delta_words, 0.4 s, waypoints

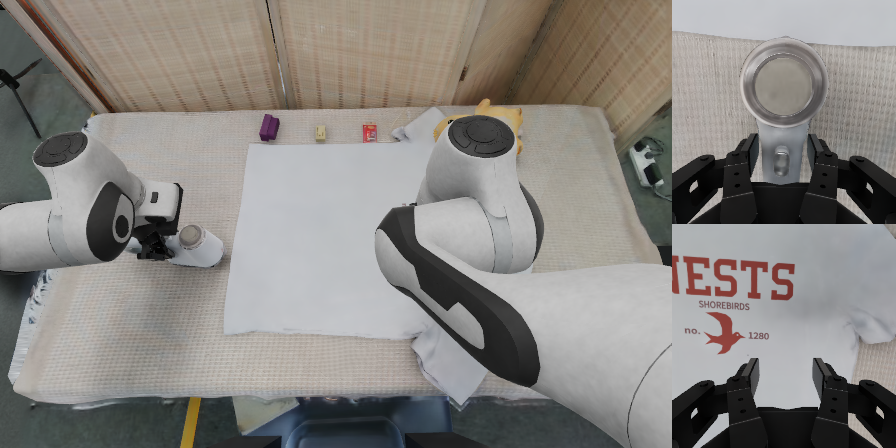R 144 673 244, 0 100 -3, 5 -3 -100, 48. L -373 741 287, 1 100 -2, 3 -2 -100, 43. Camera 842, -3 92 40, 100 3 0

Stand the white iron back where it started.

R left 80 down 2 away 15 cw 1 open 1 L left 20 down 19 away 22 tipaway 3 tipleft 1 close 40
